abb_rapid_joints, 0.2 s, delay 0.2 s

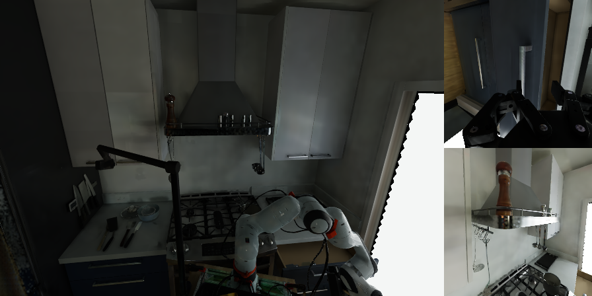R joints -83 47 -2 -109 64 114 -65, 219 -494 -19, 78 27 -57, 54 18 82, 52. Camera -803 -41 1051, 94 20 -29, 21 -98 1
MoveAbsJ [-83.2,47.1,-1.9,-109.1,64.4,114.3,-64.7], vmax, fine, tool0;
g_MoveTo 51.6;

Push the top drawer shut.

MoveAbsJ [-85.2,58.7,1.4,-99.4,66.7,111.4,-67.1], vmax, fine, tool0;
g_MoveTo 51.7;
